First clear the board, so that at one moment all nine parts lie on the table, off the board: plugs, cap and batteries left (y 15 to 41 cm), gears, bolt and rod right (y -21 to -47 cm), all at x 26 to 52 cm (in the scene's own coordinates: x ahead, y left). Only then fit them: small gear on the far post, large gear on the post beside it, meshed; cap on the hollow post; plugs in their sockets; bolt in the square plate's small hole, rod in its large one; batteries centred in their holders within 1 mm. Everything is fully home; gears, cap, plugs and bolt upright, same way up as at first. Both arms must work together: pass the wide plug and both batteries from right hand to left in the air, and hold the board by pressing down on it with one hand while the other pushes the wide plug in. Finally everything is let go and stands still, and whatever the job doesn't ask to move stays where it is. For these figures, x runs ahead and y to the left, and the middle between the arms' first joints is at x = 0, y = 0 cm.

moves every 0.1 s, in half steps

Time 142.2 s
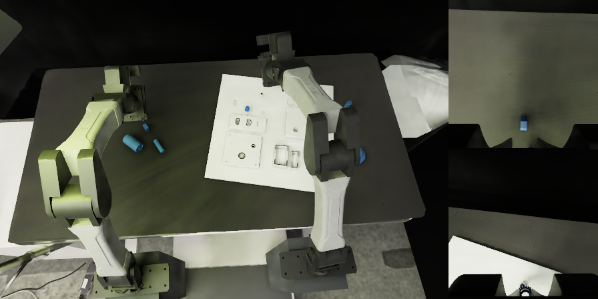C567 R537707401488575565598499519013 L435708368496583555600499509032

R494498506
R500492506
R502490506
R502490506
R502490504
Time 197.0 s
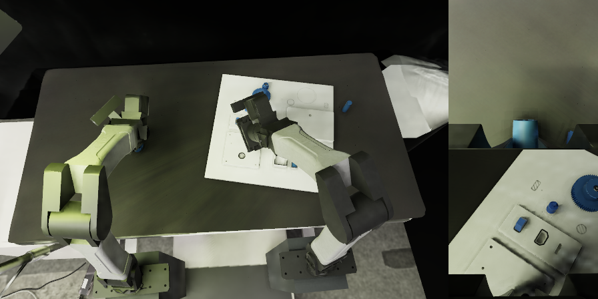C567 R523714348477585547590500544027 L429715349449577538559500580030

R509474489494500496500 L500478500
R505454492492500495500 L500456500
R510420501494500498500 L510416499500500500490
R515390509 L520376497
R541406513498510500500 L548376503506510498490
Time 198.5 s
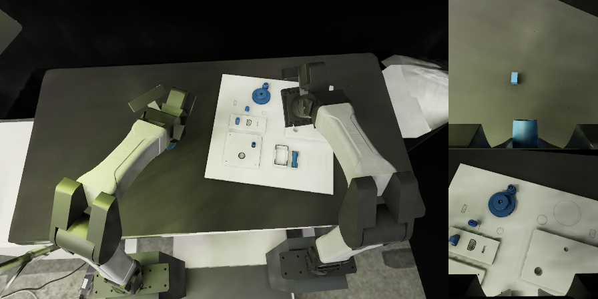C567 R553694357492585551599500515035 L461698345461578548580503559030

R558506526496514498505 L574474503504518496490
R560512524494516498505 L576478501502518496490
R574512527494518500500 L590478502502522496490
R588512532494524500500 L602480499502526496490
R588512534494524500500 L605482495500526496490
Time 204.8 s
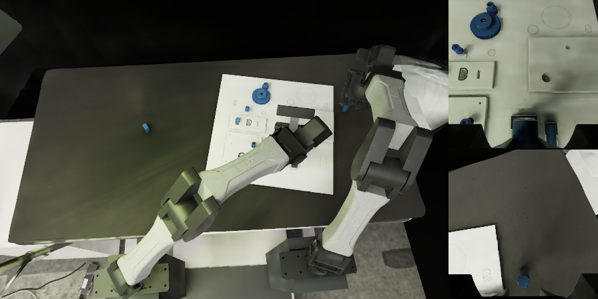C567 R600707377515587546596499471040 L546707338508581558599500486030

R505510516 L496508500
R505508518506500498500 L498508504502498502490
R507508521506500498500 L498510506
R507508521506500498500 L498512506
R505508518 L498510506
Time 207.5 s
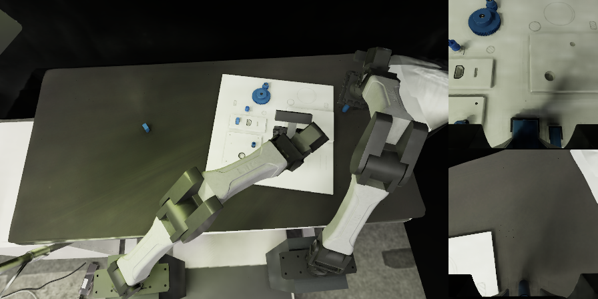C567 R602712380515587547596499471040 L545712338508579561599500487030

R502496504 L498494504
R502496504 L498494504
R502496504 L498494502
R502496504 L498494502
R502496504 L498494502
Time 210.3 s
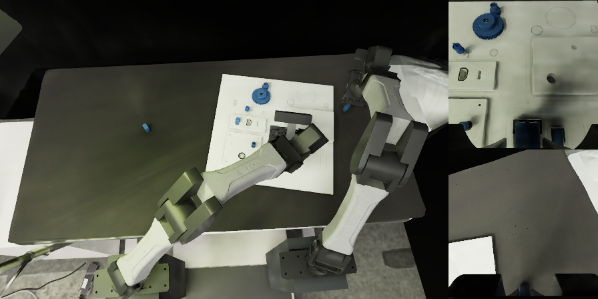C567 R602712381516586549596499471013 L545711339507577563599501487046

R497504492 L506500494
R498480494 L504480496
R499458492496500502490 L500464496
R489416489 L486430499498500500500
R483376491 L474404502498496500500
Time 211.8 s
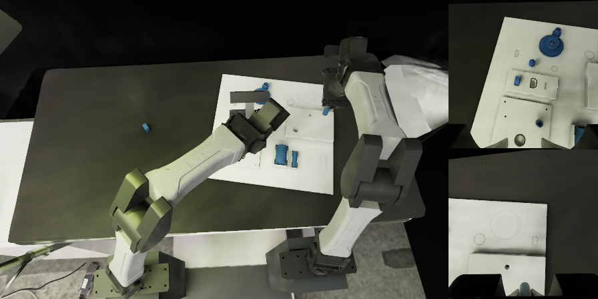C567 R579695369506590542600497493013 L518694342497579562600500504042

R434470471500478498490 L441512516504484500500
R434472469500478498490 L434514519504482500495
R434476465498478500490 L431518515502482500495
R423478456496476500490 L417520514502480502500
R438478466498480500490 L439516510502484502500
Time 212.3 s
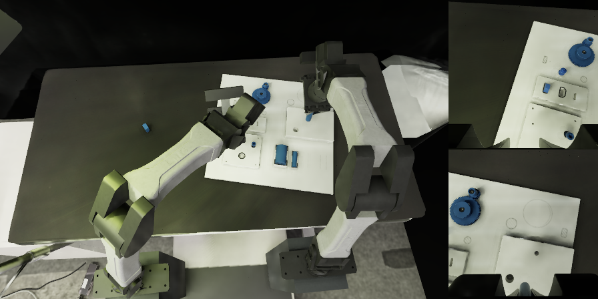C567 R565694363500592540600497507013 L504694344491578561599500514038

R434478463498478500490 L437516514502484500500
R435480461498478500490 L433518515502484500500
R423480454498476500490 L417522512502482502500
R438480464498480500490 L437520510502486502500
R436480465498480500490 L435520511502486502500
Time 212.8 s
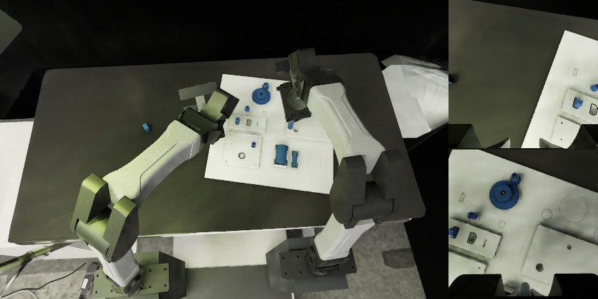C567 R549694356494593537597497523013 L488694347483578561596499527038

R436482463498480500490 L433520513502486502500
R427484457498478500490 L421524512500484502500
R441482462498482500490 L439522510500488502500
R439482462498482500490 L435522509500488502500
R438482464498484500490 L435524509500488502500
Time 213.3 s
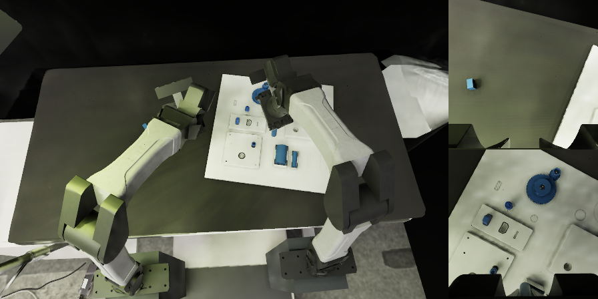C567 R537695351490594533594497535013 L475694350477577560593499536038

R427484457498480500490 L423526507498486502500
R442484464498484500490 L443524506498490502500
R440484464498484500490 L435526507498488500500
R440486464498484500490 L433526507498488500500
R431488461496482500490 L423528509498486500500
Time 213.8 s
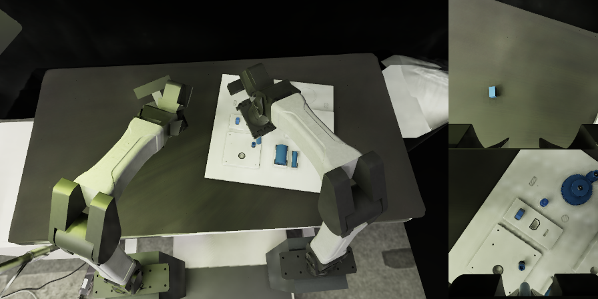C567 R524695344487595529588498548013 L461695352471577557589499546038

R430498463496482500490 L413530510498484502500
R444508472496486500490 L415530512498484502500
R459514485498492502490 L427530509498488502500
R474512494 L458528505498494500500
R482520499 L474540506
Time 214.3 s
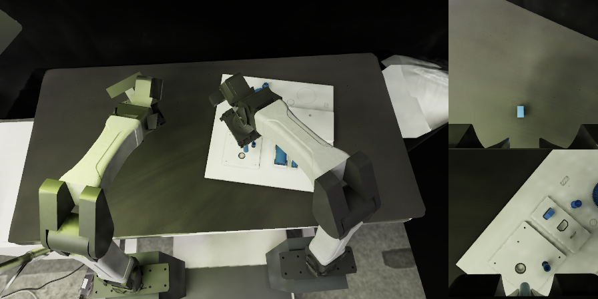C567 R516697339485595526584498555013 L445696355465576554583499556038

R486528501 L481550507
R486534499 L483556509496500500500
R484530501 L485558507
R484524505 L485562507494500502500
R483518507 L490566503492500501500
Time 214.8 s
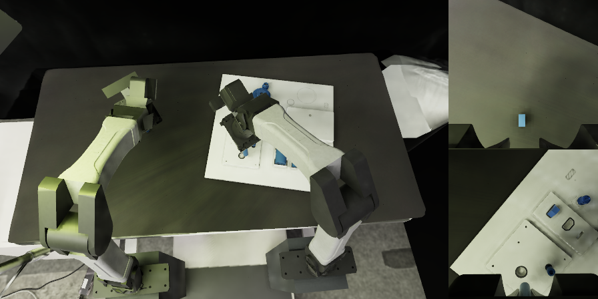C567 R516702338485596526584499555013 L443698357465575556583497556038

R484518505 L494566500490502501500
R486518503 L494566500490502501500
R486520503 L494564500492500501500
R486520503 L492564499492500501500
R486514503 L494560496490500501500
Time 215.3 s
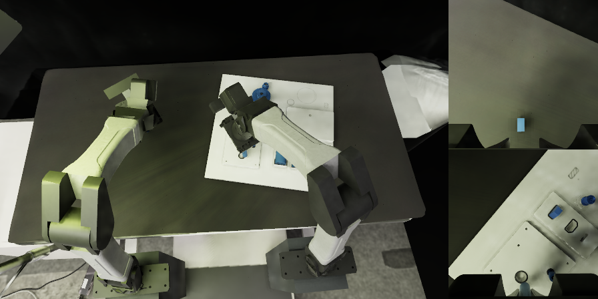C567 R516705338485595526584499555013 L442701359466575556583497556038

R488508501 L494554494490500501500
R488504501 L495550492490500501500
R488502501 L497548492490500501500
R488502501 L497548492490500501500
R488502499 L497548492490500501500
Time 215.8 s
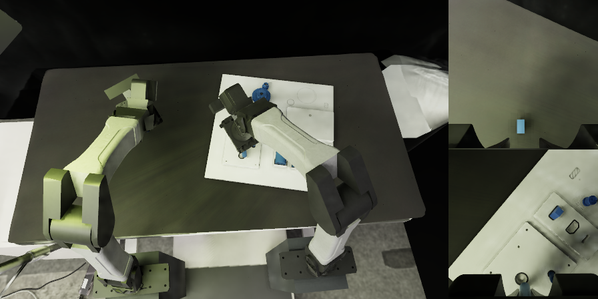C567 R515706338484595526584499555013 L442703359465576555583497556038

R490502499 L497542490492500501500
R492502501 L497528492494500502500
R496500502 L498508498
L500496506
R498496502 L500494504
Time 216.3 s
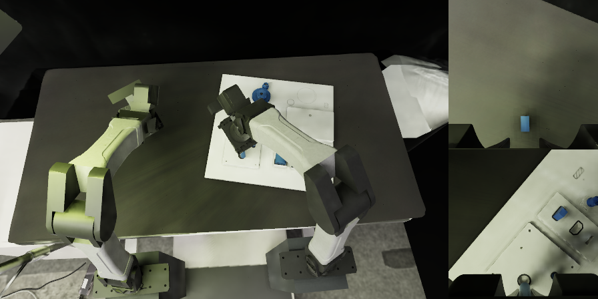C567 R515707338484595526584499555013 L442708358465578552583500556038

R498496502 L500494504
R498496502 L500496502
R498496502 L500496500
R498496504 L500496500
R498496502 L500496500
R500496504 L500496500
R500496504 L500496500
R500496504
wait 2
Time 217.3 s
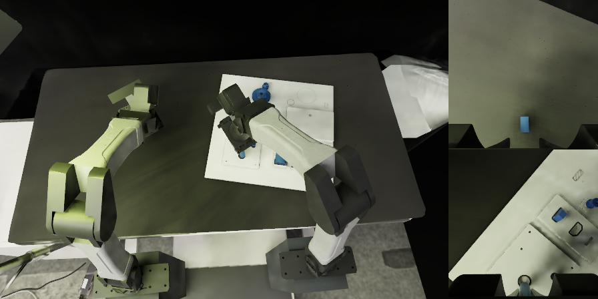C567 R514706339484595526584499555013 L442708358465577553583500556038

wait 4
R500506500498500498490 L496504506
R500514500496498498490 L493510510
R500516498 L491516515500498500500
R502516496 L489522519
R500512496 L488526521
R502510498 L492526522500498500500
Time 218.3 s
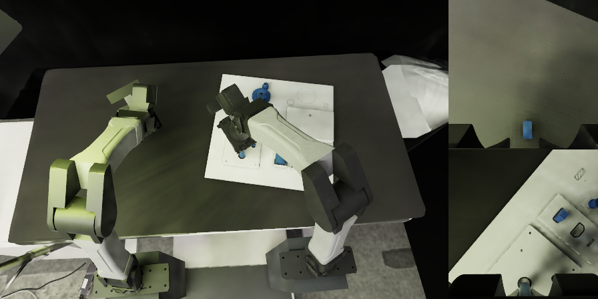C567 R514707339484595526584499555013 L440711359464578552582500557038

R502512498 L495518520
R500512500 L496516522
R498514502 L496516522
R498512502 L495514520
R496510504 L497516518
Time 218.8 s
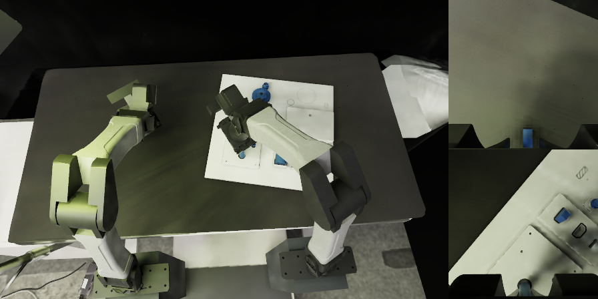C567 R514708339485596525584499555013 L439713360464578551582500557038

R493506508502500502490 L497514518502498500500
R495504508 L499512518
R496504506 L499510514
R498504502 L497508512
R498504502 L499508512
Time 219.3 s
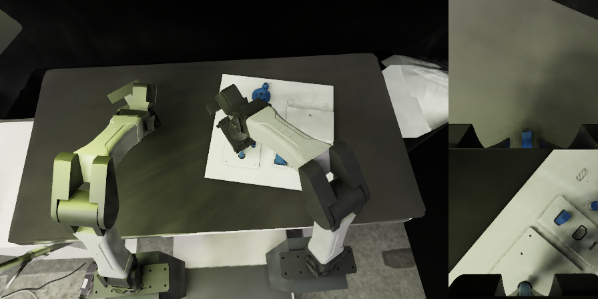C567 R514709340485596525584499555013 L439713361463578552582500558038

R498504502 L499508510
R498504502 L497508508
R498504502 L498504504
R498504502
R498504502
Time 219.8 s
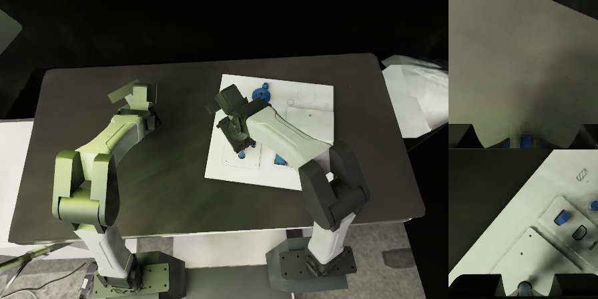C567 R513709340485596525584499555013 L438715362463577552582500558038

R498504502
R498504502
R498504502
R498504502
R498504502
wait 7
R502500498512500507490
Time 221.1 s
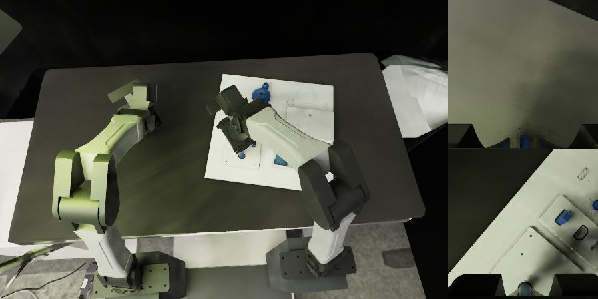C567 R514710339484595525584499555013 L438714362463577552582500558038

R504500494521500514490
R507498490531500518490
R509498491533500520490
R507494492521500514490
R504496494512500507490
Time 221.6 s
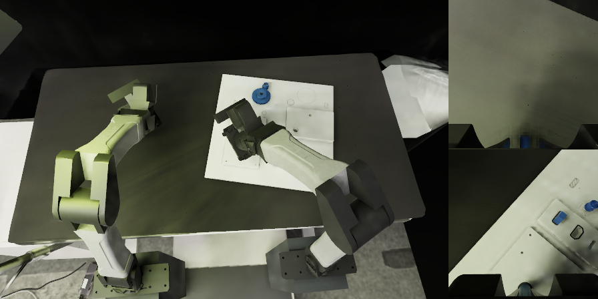C567 R514710338474587541584499555013 L438714362463577552582500558038

R504500494
R507504492
R507506492
R507506492
R507506492
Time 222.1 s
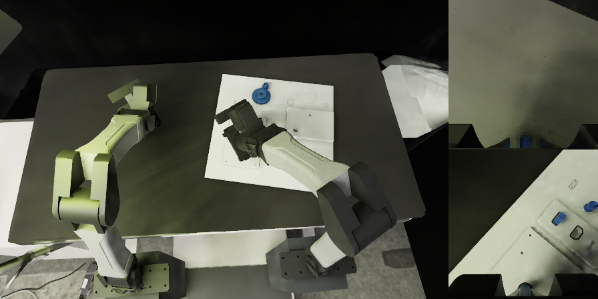C567 R514710338473586543584499555013 L438714362463577552582500558038

R507506492
R507506492
R507506492
R507506492
R507506492
R507506492
R507506492498500498517 L500500500500500500463
R507506492498500498517 L500500500500502500463
R507506492498500498517 L500500500500500500477
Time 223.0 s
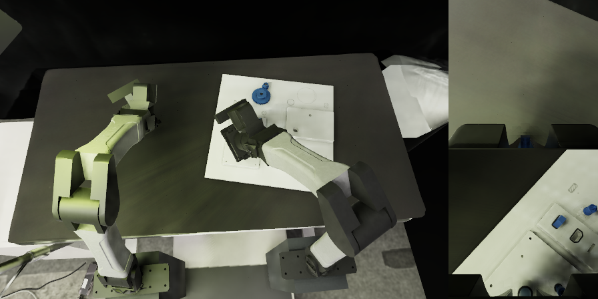C567 R513710340471585545584499555031 L438714363463577552581500558009

R511506487494500496500 L500500500500500500491
R513508483492500493500 L500500500500502500491
R513506483492500493500 L500500500500502500491
R511482485492500495500 L500478500
R507458490496500496500 L500456498500500500491
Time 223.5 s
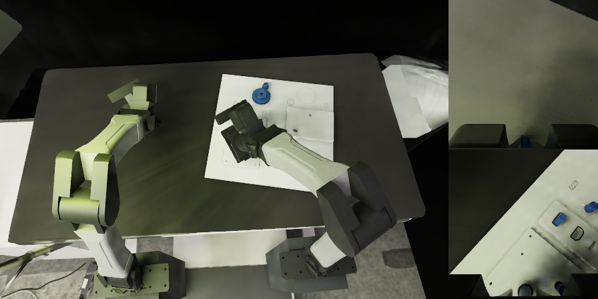C567 R514711339472586543584499555031 L438714362463577552581500558009

R512418499498502498500 L508416499
R515378511502504502500 L516378497
R541384517502514502487 L542384497502510500491
R567412511496522502487 L567402493502516502491
R588452500488528497500 L587436484496524502491
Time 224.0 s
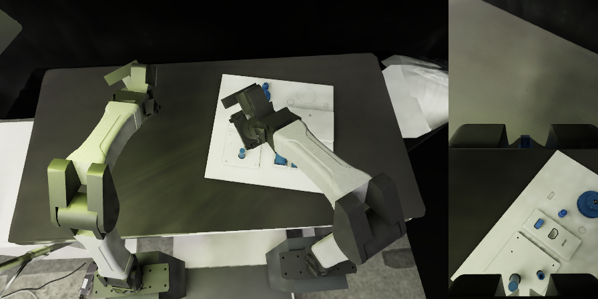C567 R518697341474586544586500551013 L442698366464576554583499556009

R593478493482530495495 L596468479492526503491
R589478494484528497489 L592482480492526503491
R584470502488528499500 L589488486492526503491
R554468504496520502505 L561492490494518504491
R554468506496520502492 L565498495494520504491
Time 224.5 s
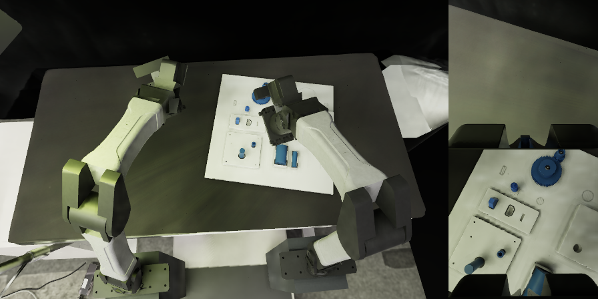C567 R538697340487592536595501532004 L461693365473577558591500541009

R560472506494522500492 L569502493494520506491
R574472509494526500500 L584502496494524506491
R559474512496522500500 L569500495494520504491
R559484510494522500500 L569500495496520504491
R564490509490522497500 L569500495494522506491
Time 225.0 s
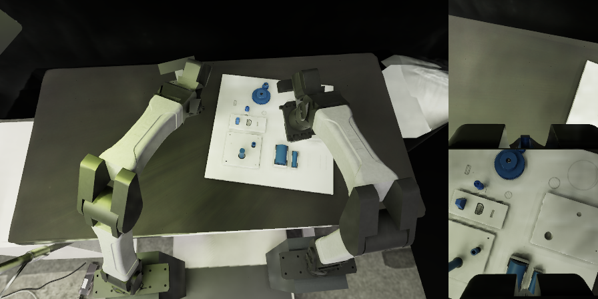C567 R550695341492594532598502517000 L475693366479577560595502530009

R575492511488526497500 L583502496494526506491
R561492510492520497500 L567502495494520504491
R560492508494520498500 L573504489494522504491
R564496507492522495500 L573506489494522506491
R573498511490524495500 L587506494494526506491
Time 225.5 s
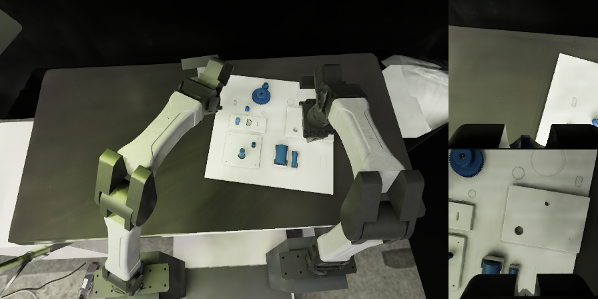C567 R562696342497596527600502504000 L487693367484578561598504520009

R559496512494520496500 L569508491494522504491
R547502509496516496500 L571510489494524504491
R535506509496512496500 L571510489492524505491
R535514511496514496500 L584508496494526506491
R531510510496512496500 L567508491494522504491
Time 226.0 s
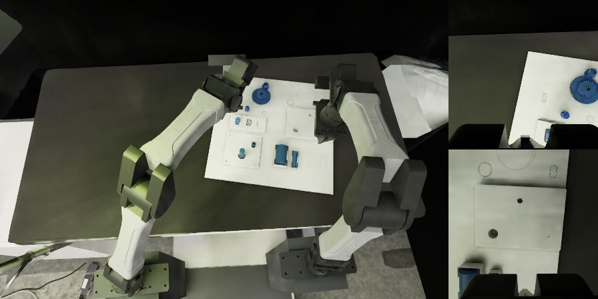C567 R571700342500598521600501493000 L502693369491578562600506507009

R527514512500508496500 L571514483492524503491
R521520516504506496500 L573516483492526505491
R519528517506504496500 L579514492494526506491
R517544513504504496500 L573530487494524506491
R513552513 L560542480492522505491
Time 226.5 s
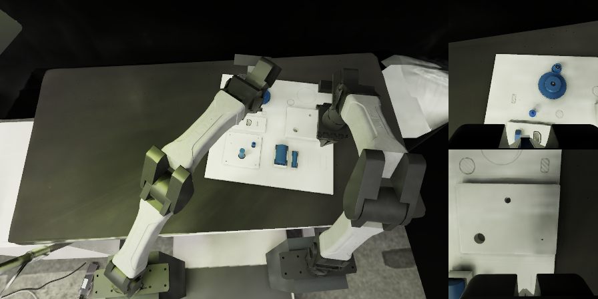C567 R574706342501598518599501489000 L518695369500578563600506492009

R511540515506502496500 L535540482492516505491
R511530519508502497500 L517542487492510505491
R511522521508502497500 L511538493496506502491
R511520521508502497500 L510534495
R509518517506500496500 L510532495
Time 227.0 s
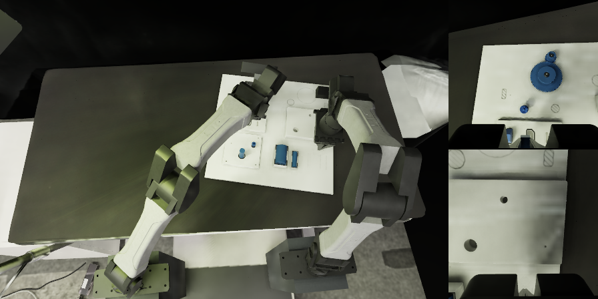C567 R574712342501598519599501489000 L520703368500580560599509489009

R509516513 L510526495
R509512513 L512520497
R509510513 L512522497
R509510511 L510524495
R509510511 L510522495
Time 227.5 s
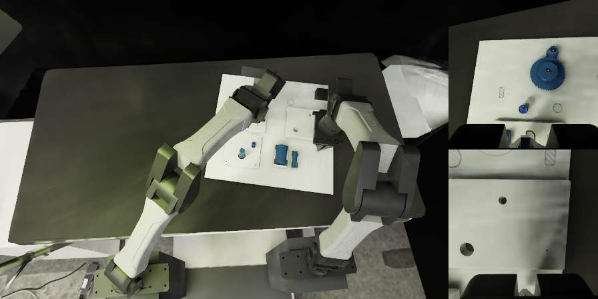C567 R574715343501598520599501489000 L520707368500580560599509489009

R509510509 L510518495
R509508509 L510512495
R509504509 L510506495
R509502509 L510502495
R509500509 L509504493
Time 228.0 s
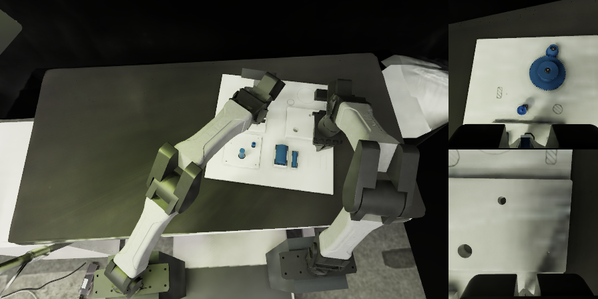C567 R574716343501598520599501489000 L521709368500580560599508489009

R509500509 L507502492
R508500507 L506498494
R506500504 L506490496
R504500504 L506488498
L502490500
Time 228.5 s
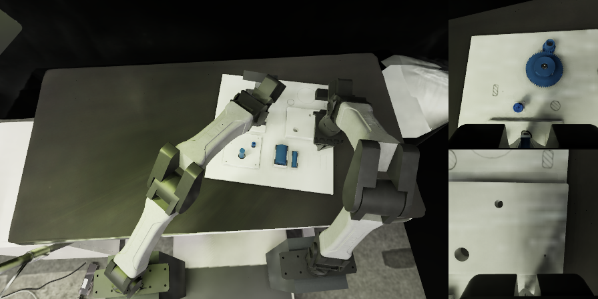C567 R575716344503598521599500489000 L522710367501580559599508487009

L500490500
L498490502
L498490502
L498490502
L498490502
L498492502
L498494502
hold
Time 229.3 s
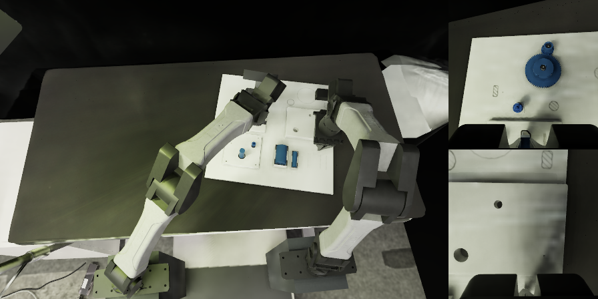C567 R575716344503598521599500489000 L522709367502580560599508487009

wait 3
R500506498498502500500 L498506500
R498512496496502502500 L498508500498500502491
R498514496494500502500 L498510500
R498514496494500502500 L498512500
R498518494492500501500 L498512500
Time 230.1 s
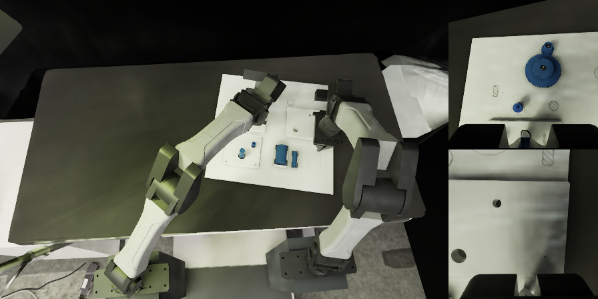C567 R575717343503598520599500489000 L522709367502580560599508487010

R499524492492500501500 L498514500
R499526490490500501500 L498516500
R499526492492500501500 L498516500
R499526490492500501500 L498516500
R499526492494502502500 L498516500
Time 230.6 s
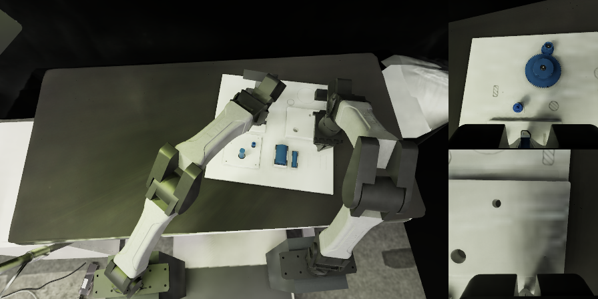C567 R575717343502598519599500489000 L522709367502580560599508487010

R499526490494500502500 L500516500
R499526490494500502500 L500516500
R499526492494500502500 L500514500
R499526490494500502500 L500514500
R499526490494500502500 L500514500
R499526490494500502500 L498514500
R499526490494500502500 L498514500
R499526490494500502500 L498512498
R499526492494500502500 L500512498
R499526492494500502500 L500512498
R499526492494500502500 L500508500
R499526492494502502500
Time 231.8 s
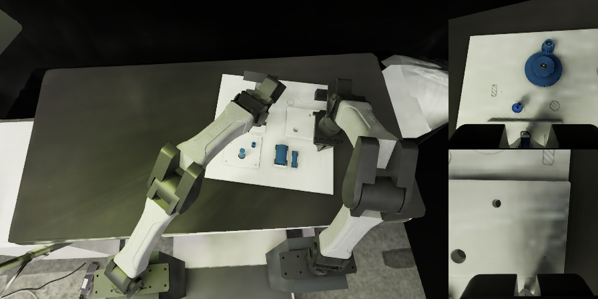C567 R575717343502598519599500489000 L522711367501580559599508486010

R499526490494500502500
R499526490494500502500
R499526492494500502500 L502500502
R499526492494500502500 L506500506502500498491
R499526490494502502500 L508502507
R499526490494500502500 L508502505
R499526492494500502500 L510502505500502496491
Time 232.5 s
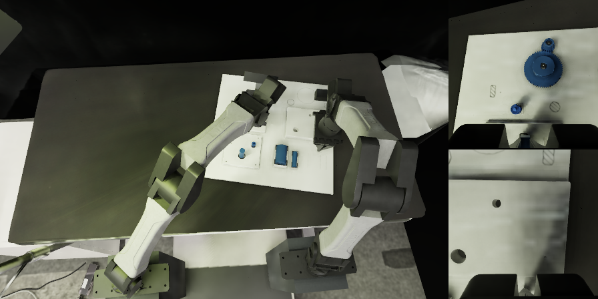C567 R575717343502598519599500489000 L522712367501580559599509486010

R499526490494500502500 L510494505
R499526490494500502500 L510488505
R499526492494500502500 L510486503
R499526490494500502500 L510486505502500494491
R499526492494500502500 L510486503
R499526490494500502500 L510486503
R499526492494500502500 L508486505
R499526490494500502500 L508486505
R499526492494500502500 L508486505
R499526490494500502500 L508488505
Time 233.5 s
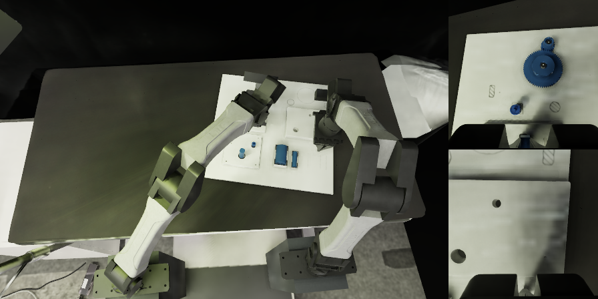C567 R575717343502598519599500489000 L522712368502581559599508486010

R499526490494500502500 L506490504
R499526492494500502500 L506492504
R499526492494500502500 L506492504
R499526492494500502500 L506492504
R499526492494500502500 L506492504
R499526490494500502500 L506492502
R499526492494500502500 L506492502
R499526492494502502500 L506492504
R499526492494500502500 L506494502
R499526492494500502500 L506494502
R499526492494500502500 L504494502
R499526492494500502500 L504494502
R499526490494500502500 L504494502
R499526490494500502500 L504494502
R499526492494500502500 L504494502
R499526492494500502500 L504494502
R499526492494500502500 L502498502
R499526492494500502500 L500500502502500500491
R499526490494500502500 L498504502502500502491
R499526490494500502500 L494508502500498504491
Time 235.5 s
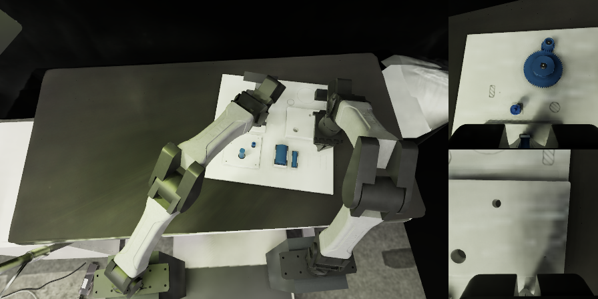C567 R575717343502598519599500489000 L522712368502581559599508486010

R499526492494500502500 L494510500502498498491
R499526492494502502500 L492512499505500492491
R499526492494502502500 L490514499507500486491
R499526490494500502500 L488512499507500484491
R499526490494500502500 L490510499503500488491
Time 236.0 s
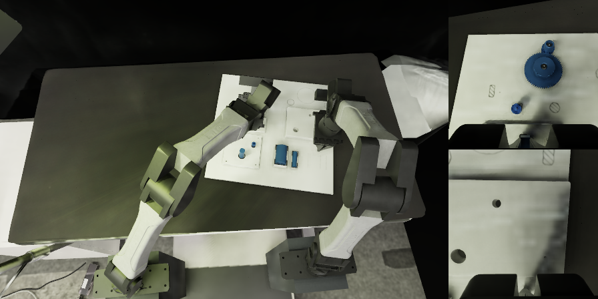C567 R575717343502598519599500489000 L522713367507577563599501487010

R499526492494500502500 L490510499
R499526490494500502500 L490510499
R499526490494500502500 L490510499
R499526492494500502500 L490510499
R499526490494500502500 L490510497
R499526490494500502500 L490510497
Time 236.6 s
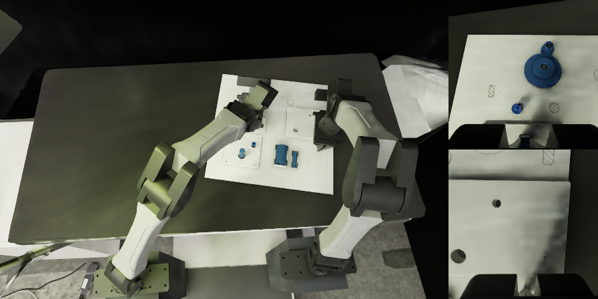C567 R575717343502598519599500489000 L522713367509577564599499487010

R499526492494500502500 L492510497
R499526492494500502500 L492510497
R499526492494500502500 L494510496
R499526490494500502500 L494510496
R499526492494500502500 L494512494498500506491
R499526492494500502500 L493516491496500506491
R499526492494500502500 L491518489493500508491
R499526492494502502500 L487520489493500508491
R499526492494500502500 L487520489493500508491
R499526490494500502500 L487520489493500508491
R499526490494502502500 L487520489493500508491
R499526492494500502500 L487520489493500508491
R499526490494500502500 L489520489493500508491
R499526492494502502500 L489520489493500508491
R499526492494502502500 L489520489493500508491
R499526492494500502500 L489520489493500508491
R499526490494500502500 L489518489493500508491
R499526492494500502500 L489518489494500506491
R499526492494500502500 L491518489494500506491
R499526490494502502500 L491518489494500506491
R499526490494502502500 L491518489494500506491
R499526490494500502500 L491516489494500506491
R499526490494500502500 L491516489494500506491
R499526490494500502500 L494508494496500504491
R499526490494500502500 L496500498500500502491
R499526492494500502500 L496500498500500502517
R499526490494500502500 L496500498500500502517
R499526492494500502500 L496500498500500502516
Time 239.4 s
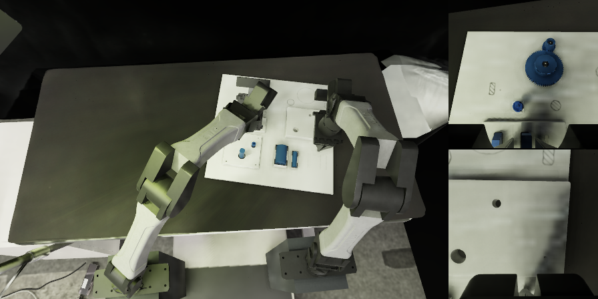C567 R575717343502598519599500489000 L521714367509577563599500487027

R499526492494502502500 L500494502
R499526492494500502500 L500494504
R499526490494500502500 L500494504
R499526492494500502500 L500494504
R499526492494502502500 L500494504
R498496496496500500500 L500474504
R500466500500500500500 L500454506
R494430498 L490414503
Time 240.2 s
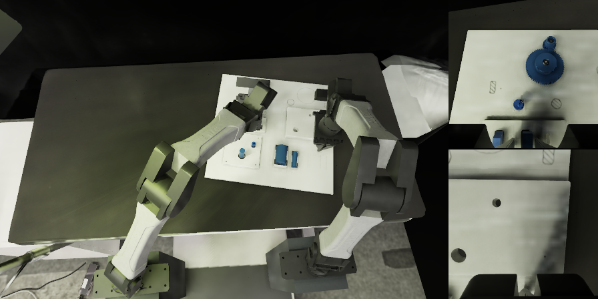C567 R575716343502598518599500489000 L521714366508579561599501487026

R490398495 L484376503
R477400486510500499514 L466370504506504494515
R466412474516500497510 L444376498509510493515
R455434459518500497509 L426386493509512491509
R441462452520502497507 L418404492509514491505
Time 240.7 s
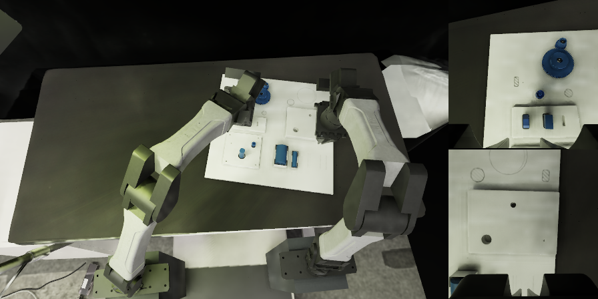C567 R572702343504597526599499490007 L512703363507581558599503484040

R437484449524504500514 L426420493509518491510
R441490460528506498506 L440430494511520491505
R438486470536506499510 L446434496513522489500
R435482479542508499512 L448434500515522487500
R441482484540508499507 L458434505517518487500
